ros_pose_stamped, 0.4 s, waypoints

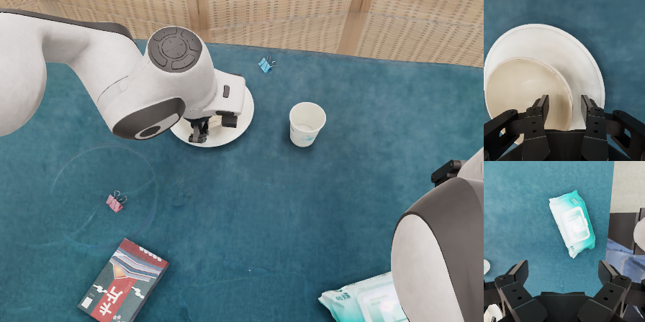R 327 -245 300, -1 -2 -100, -100 -1 1, 85. L 614 100 54, 26 0 -97, -97 -1 -26, 40. Camera 179 -30 788, 43 5 -90, 12 -99 0
right_pose: {position: {x: 0.3272, y: -0.2452, z: 0.2998}, orientation: {x: 0.712, y: -0.702, z: 0.004, w: 0.009}}
right_gripper: {position: 0.0850}
left_pose: {position: {x: 0.6140, y: 0.0997, z: 0.0540}, orientation: {x: -0.704, y: 0.699, z: -0.092, w: 0.091}}
left_gripper: {position: 0.0399}

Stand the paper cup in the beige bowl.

left_pose: {position: {x: 0.5997, y: 0.0938, z: 0.1077}, orientation: {x: -0.736, y: 0.664, z: -0.112, w: 0.069}}
left_gripper: {position: 0.0396}
